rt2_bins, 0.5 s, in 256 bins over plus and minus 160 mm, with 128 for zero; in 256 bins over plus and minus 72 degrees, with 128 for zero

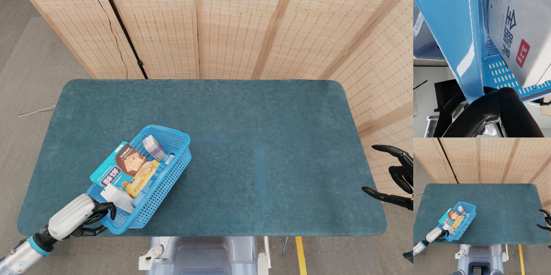R 360 -387 335, 44 66 -60, 71 16 69, 100, tips -26 71 136, -32 156 134, -34 78 85, -46 79 69, -62 78 62. L 228 251 165, -25 -84 -49, 90 -39 19, 2, tips 15 99 103, 38 110 128, 37 79 83, 48 81 66, 63 82 57. Camera 263 -12 733, 38 1 -92, 3 -100 1

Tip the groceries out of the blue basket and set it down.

0 128 128 128 128 128 128 0 128 128 128 128 128 128 128 128 128 128 128 128 128 128 128 131 116 136 98 152 128 255 128 128 128 128 128 128 128 128 128 128 128 128 128 128 128
